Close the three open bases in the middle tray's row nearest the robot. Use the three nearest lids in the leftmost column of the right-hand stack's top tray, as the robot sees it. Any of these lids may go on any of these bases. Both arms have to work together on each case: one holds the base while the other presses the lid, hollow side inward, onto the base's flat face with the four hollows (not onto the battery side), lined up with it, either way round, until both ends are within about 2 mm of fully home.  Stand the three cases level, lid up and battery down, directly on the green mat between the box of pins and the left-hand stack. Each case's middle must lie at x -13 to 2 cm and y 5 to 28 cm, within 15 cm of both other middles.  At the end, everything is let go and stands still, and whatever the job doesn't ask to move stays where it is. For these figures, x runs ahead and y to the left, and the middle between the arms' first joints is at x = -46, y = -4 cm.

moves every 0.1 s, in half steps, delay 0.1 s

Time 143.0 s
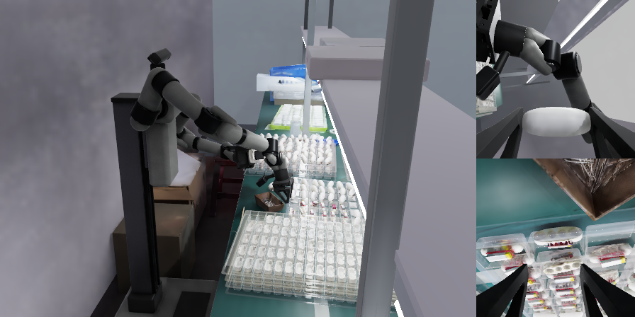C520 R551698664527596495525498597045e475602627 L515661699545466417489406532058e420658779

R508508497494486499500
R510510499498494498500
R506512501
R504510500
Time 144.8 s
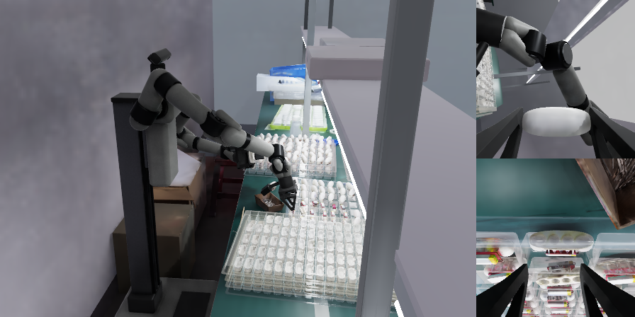C520 R556706664528596495517500599045e478608636 L515661699545466417489406532058e420658779

R508518501
R504518504
R505514506
R504510504
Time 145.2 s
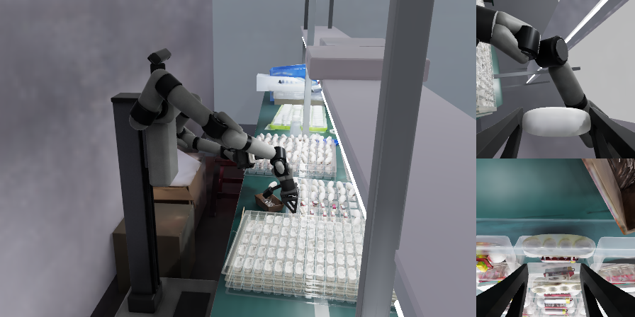C520 R558709663528596495517500598045e479611640 L515661699545466417489406532058e420658779

R502510504
R502510502
R502510502
R502506502500500502492
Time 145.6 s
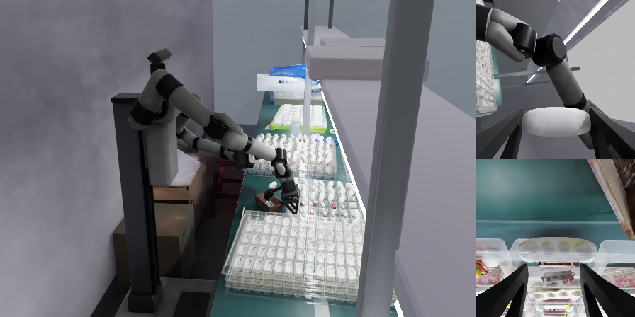C520 R559711663528596495517500599045e480612642 L515661699545466417489406532058e420658779

R500502502500500502492
R500500504500500500485
R500500502500500500485
R500500500500500500485
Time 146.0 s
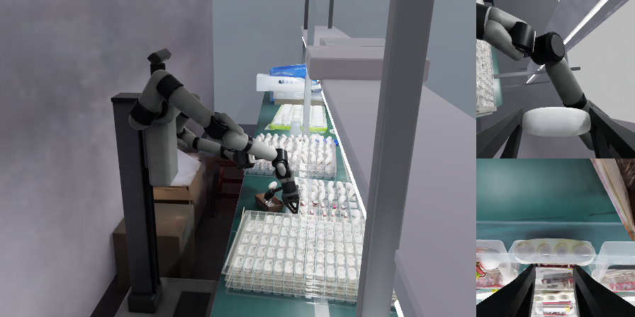C520 R559711663527596495517500598032e480612644 L515661699545466417489406532058e420658779

R500500502500500500485
R500500502500500500492
R500500502500500500492
R500500500500500500492
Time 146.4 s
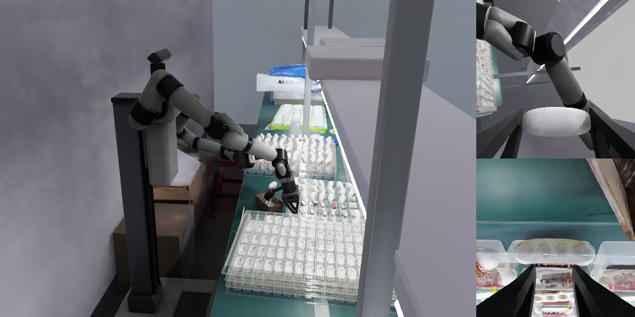C520 R559711664527596495517500599031e480612644 L515661699545466417489406532058e421658779

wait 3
R504492498500500500505 L500498498507502485500
R508484497 L501494494513504473500
R510472497 L503488494515504466500
R508466499 L505484491515504464500
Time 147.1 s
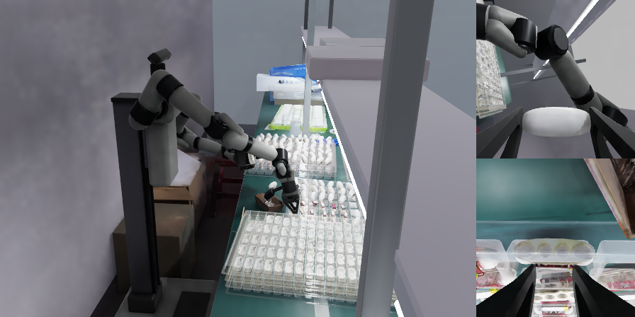C520 R559710664526596496518500598031e480611643 L515662697538467414475406525058e422658779

R504446496 L503488492515504464500
R499434494500502500500 L505486493515504464500
R495434492508510503500 L505486493515504466500
R493440487515518505500 L505486491517504466500
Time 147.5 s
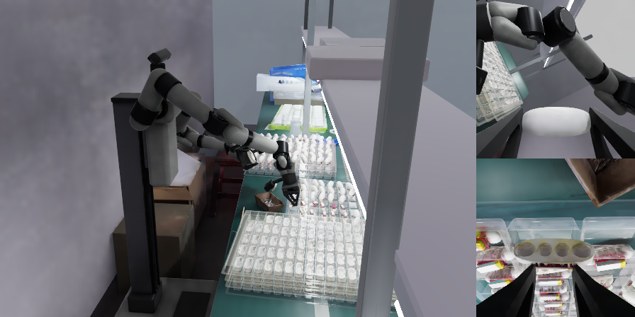C520 R559699666525597500520495598032e479606637 L515660696528469409454413515058e426657779

R484454483519524508500 L503488492517504464500
R480464482521526510500 L501486492515506464500
R472474481521526510500 L499486490515506464500
R466480481521528508500 L499486488517506464500
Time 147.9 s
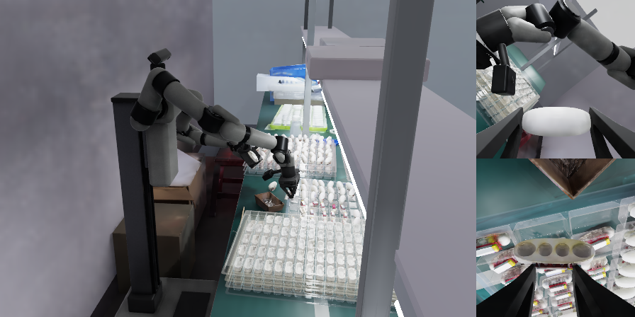C520 R554692665519597513538480591032e475602628 L516659695519475405434425506058e429656780

R460484480521526510500 L497486488517506464500
R457488476521526512500 L499486490517506464500
R457488476521528510500 L497488490515506466500
R454490480521526510500 L497488490515506466500
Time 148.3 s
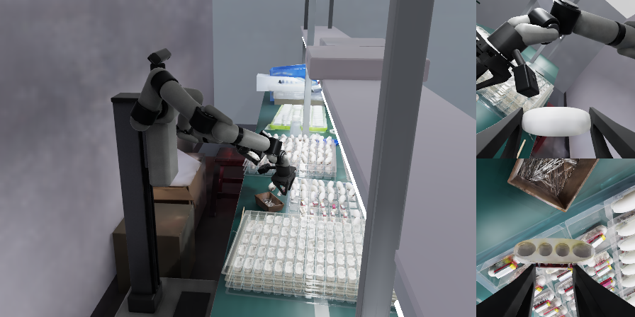C520 R547688664516595525553470579032e469600619 L517658693512483402420440501058e432655782

R456488484523526510500 L497488488517506466500
R460486484525528510500 L497488488517508464500e522480516
R454492484525526512500 L497486490517508464500e524478516
R452496485523526514500 L499490492517506466500
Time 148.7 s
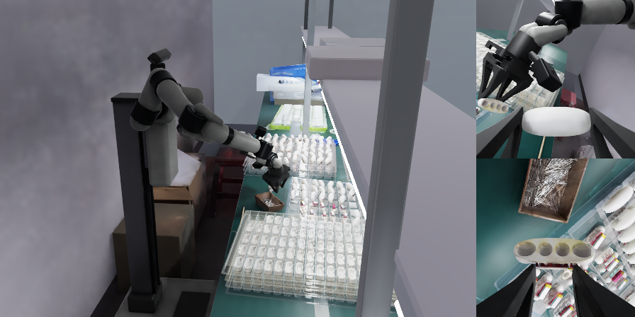C520 R539685662516591539569461562032e462597610 L517657691506493400408462497058e435652783

R454492486523526512500 L497490490517506464500
R455490488525526510500 L495490488517508464500
R454492486525528512500 L497488488517508466500
R454494484523528514500 L497488488517508466500
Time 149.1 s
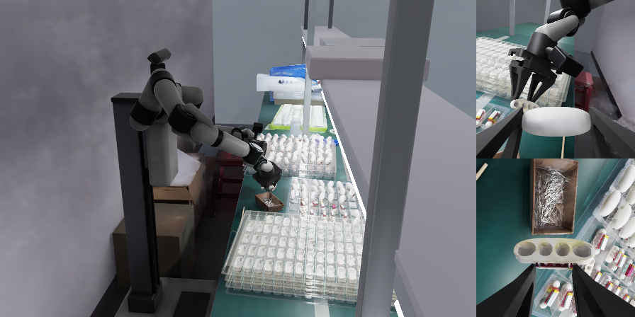C520 R531682661518583552581457541032e454595604 L517656690503504400401485497058e438650785

R456492486523526512500 L497488488517508466500e522474516
R459488490525526510500 L497488490515508466500e522472518
R470484501525528512500 L501490492517506464500
R481480512525528514500 L501490492517504464500
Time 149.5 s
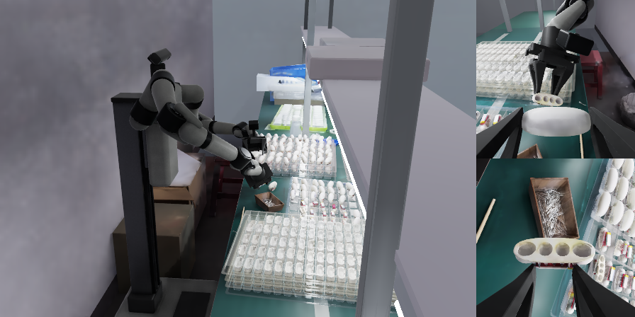C520 R523679659523574563590459517032e446593599 L517655688500516401400509502058e442646787

R494474523523524512500 L499490488515504466500
R497474528523522510500 L501490486515504468500
R498486516515516507500 L497496470510504479500e524484502
R495496507509510505500 L496498456505504487500e527490493
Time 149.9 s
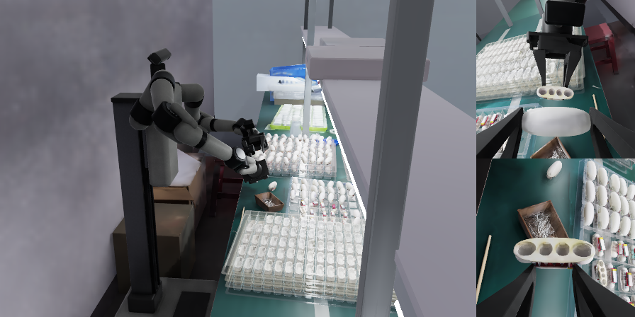C520 R523673664529565571593464495032e443592598 L517654685502527404405530506058e444645787

R496502500502506504500 L497502454503502492500
R494504501 L502502460
R496504500 L498500462
R496502500 L502500480
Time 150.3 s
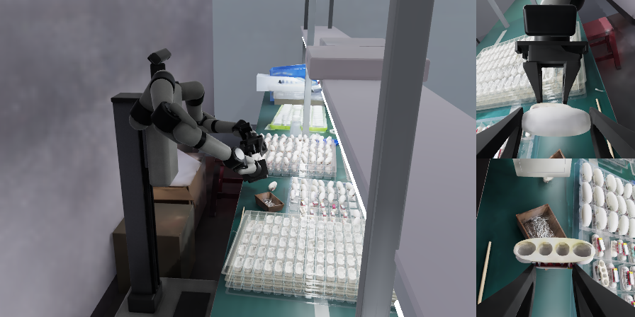C520 R522673665530564571593465492032e443592598 L516656676501529404406534509058e448645785

R496502500 L502500484e514492499
R496502500 L502502482e518488498
L500500484
L503500488
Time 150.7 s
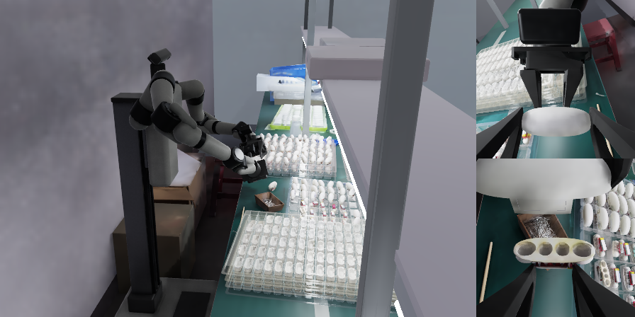C520 R522673665530564571594466491032e443592598 L515656672502529404406534509058e451645783

L501498486
L501500488
L503500490
L501500488e512490501
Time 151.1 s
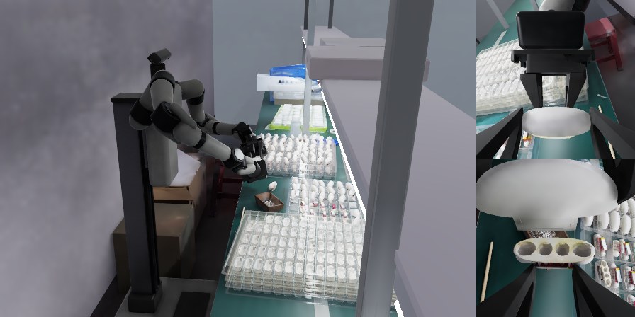C520 R522673665530564571594466491032e442592598 L515657670502529404407534509058e452645782

L501500490e514486503
L502496496
hold
hold
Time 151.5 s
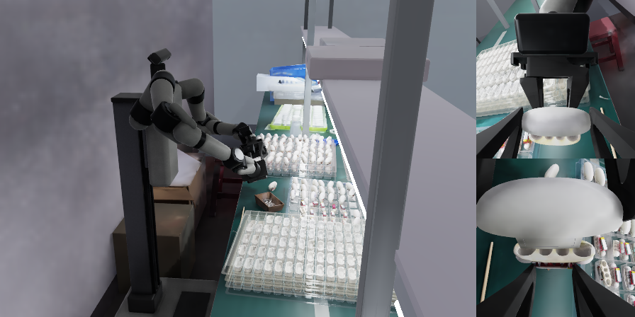C520 R522673665530564571594466491032e442592598 L516657668502529404407535508058e453644782

hold
hold
hold
L504508500498502504500
L506518497499504506500
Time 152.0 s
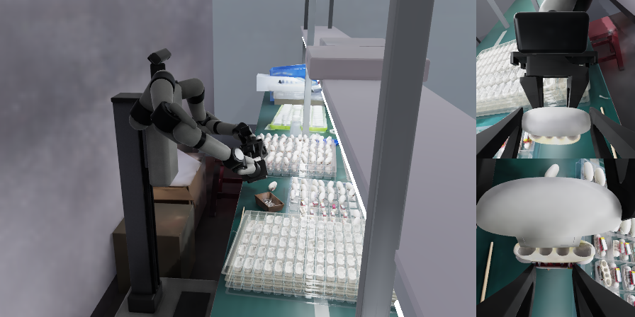C520 R522673665530564571594466491032e442592598 L516657668502529404407535508058e453644782

L504514498
L497504494498506502500
L499506494498506502500
L501510494
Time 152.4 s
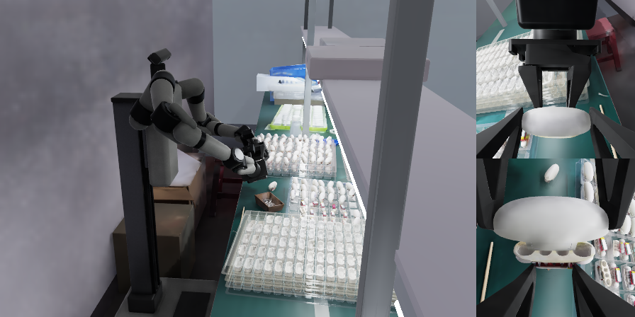C520 R522673665530564571594466491032e442592598 L517661669500529404406532509058e454645781

L497504494
L497502494
L499506494
L499508494
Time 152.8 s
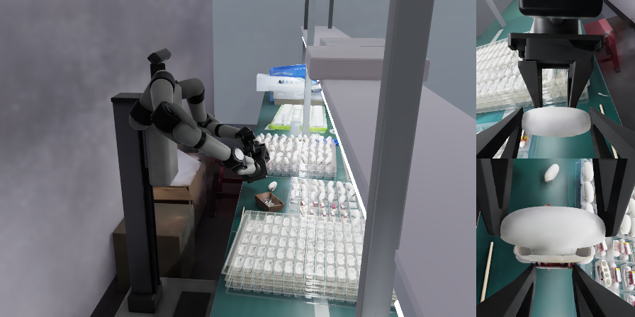C520 R522673665530564571594466491032e442592598 L518662668500528404405531509058e454646779

L497508494498504500500
L497506494
L498504496
L496500496
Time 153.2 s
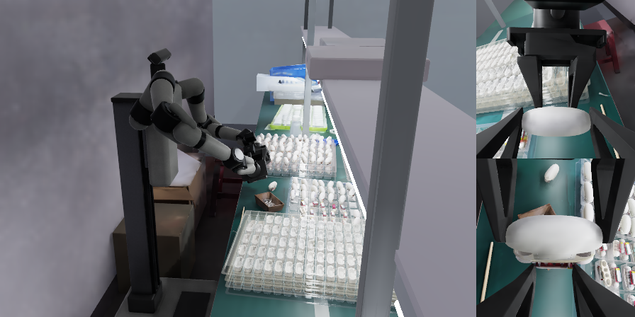C520 R522673665530564571594466491032e442592598 L519663668499527404406531510058e454647778

L496500496
L496500496
hold
hold
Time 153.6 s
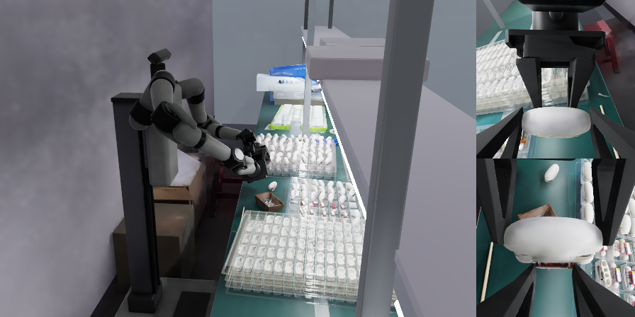C520 R522673665530564571594466491031e442592598 L518663667498527404406531510058e454647778

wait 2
L498504500
L500508500
L500510500502500500500
L498510500
L498508498
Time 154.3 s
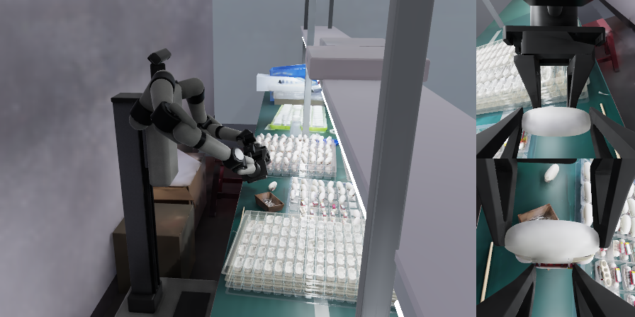C520 R522673665530564571594466491031e442592598 L518664667498528404406532511058e455647778

L500510498
L500510498
L500508498
L500508498
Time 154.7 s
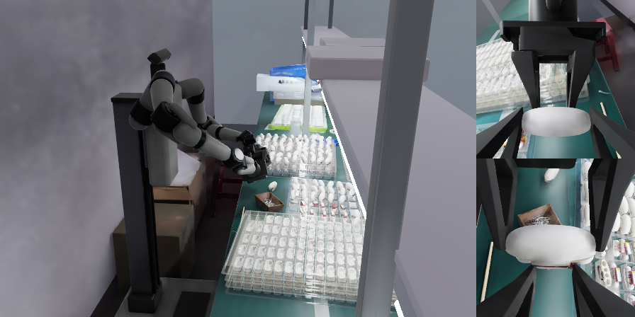C520 R522673665530564571594466491031e442592598 L519665667498528404406532511058e455647777

L500512498
L500516498
L500518496
L500516498
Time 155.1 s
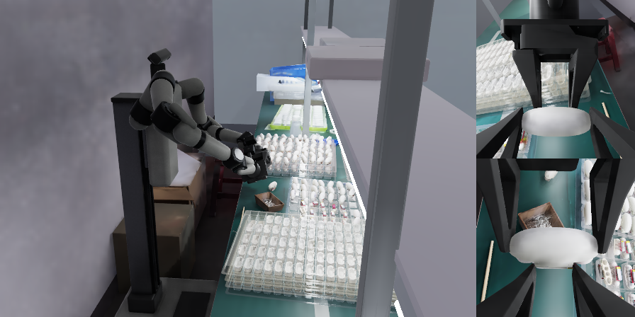C520 R522674664530564570594466491031e442592598 L519666666498527404406533511058e455648776

L500518500
R500498504 L500520502
R500498504 L502522500
R501496506 L502524502
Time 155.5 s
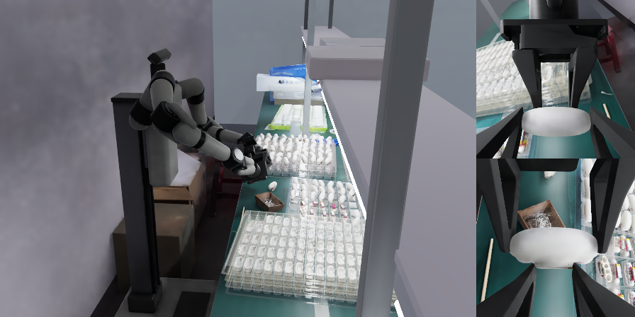C520 R522674663530565570594467490031e442592598 L519666666498526404407534511058e455649775

R499496506 L502526502
R499496508 L502522504
R499498506 L502518504
R499498506 L502516504
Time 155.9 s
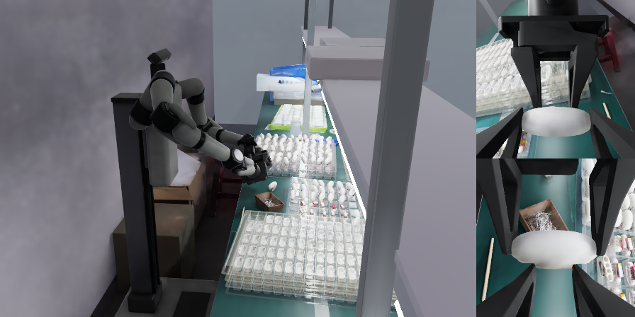C520 R522675663530565570594467490031e442592598 L519668665497526404407534512058e455649775

R499498506 L502516504
R499498506 L502516504
R499498506 L502516504
R499498506 L502516504
R498498504 L502516504
R498498504 L502516504
R498498504 L502516504
R498498504 L502516504
R500498504 L502516504
R498498504 L502516504
R498498504 L502516504
R498498504502498500514 L501512506
R498498504502498500513 L499506506
R500500502500500500508 L497502506
R504500498 L494502505
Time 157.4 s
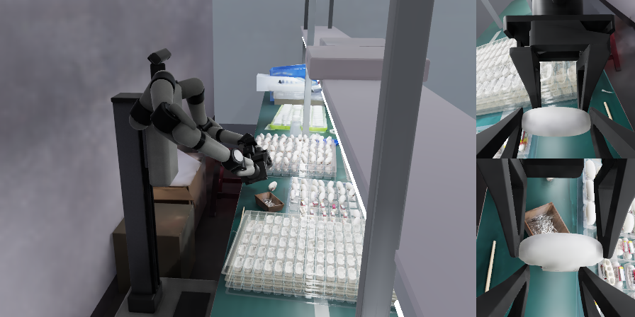C520 R521675664529564571594467491042e442592598 L520667666498527404406534511058e455649775

R501494488 L496506504
R498488480 L496506502
R495478468 L497506512503496506500
R492474457 L500510524503492508500
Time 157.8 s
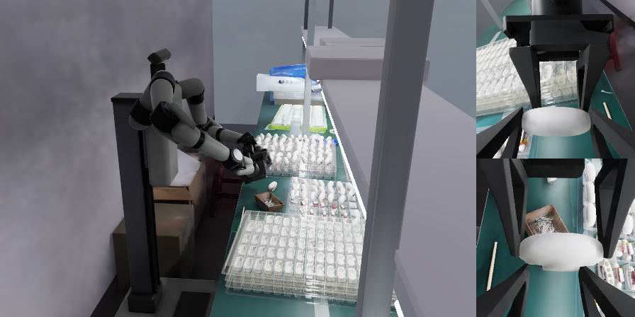C520 R520672664529563572594467492043e440591597 L519666666498527404406533512058e454648777

R492474439 L505514552505480510500
R494484416492506503500 L511504569503470510500
R499492426492508503500 L507502554503478508500
R505500431488502501495 L505518554503478512500
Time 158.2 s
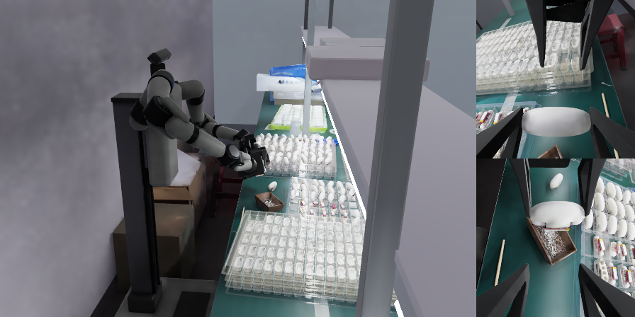C520 R518666659528562574594466493043e437587596 L520668675508530405404528501058e450645783

R505508431484494502495 L513518565503470512500
R508508437484496502491 L510518557503476508500
R508512443480492502491 L507528554503476510500
R508520443476484502491 L512532559503472512500e485464532
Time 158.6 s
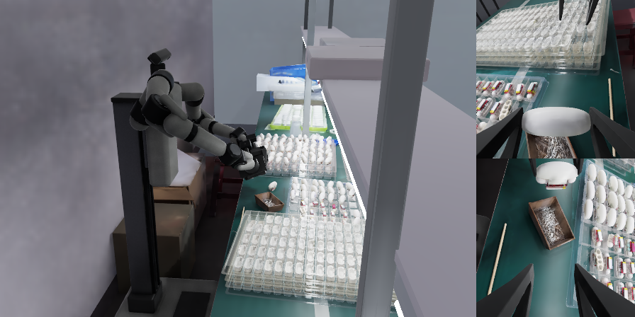C520 R518665652521567571594466504031e436586596 L522671687523532408404521483058e444641790

R513516448478488500491 L511530551505476510500e493462529
R509516453478488500491 L511528553505476510500
R509520447476484502491 L516528561501472510500
R513516450480490502491 L509530553503476510500
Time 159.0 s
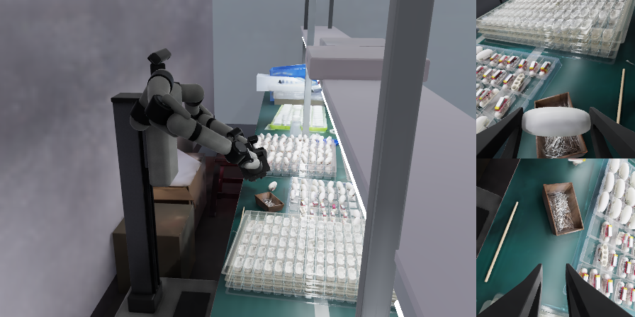C520 R519667647513575565592467520018e439586597 L525676696535535413406516468058e442636794

R511514451480490500492 L507532552503476510500
R507518447476484500494 L512530561503472510500e498466520
R511514449478490500495 L511526553505478510500e504464518
R511514451478490502495 L512528555505478510500
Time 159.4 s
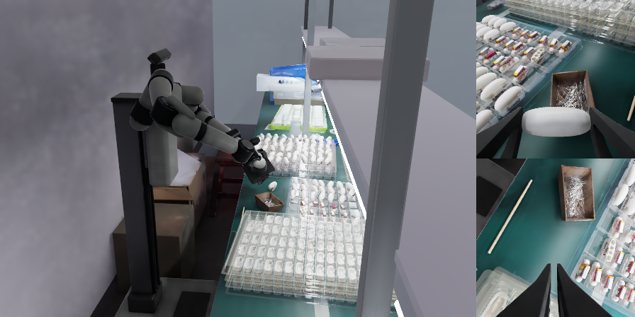C520 R520669642505582557588469536002e442587598 L526682707547539421412510453058e440632797

R509516449476484502500 L518526564503470508500
R511514453480490500500 L514526557505474508500
R509514453480490500500 L507534554503476512500
R507516445476486502506 L514534561503472512500
